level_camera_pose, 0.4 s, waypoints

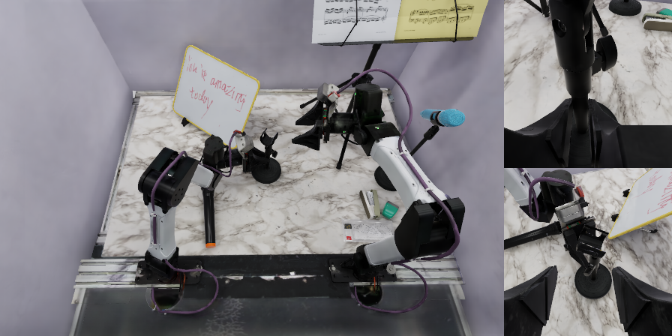R 127 661 504, -96 19 20, 21 2 98, 59. L 40 852 530, 97 4 24, 24 -2 -97, 16. Camera 949, -1 87 50, 100 1 0
R532665376404519520521502598059 L510713383597504524524498403016

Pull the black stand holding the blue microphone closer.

R548665372410514541541498591060 L507701382598501521521501402000
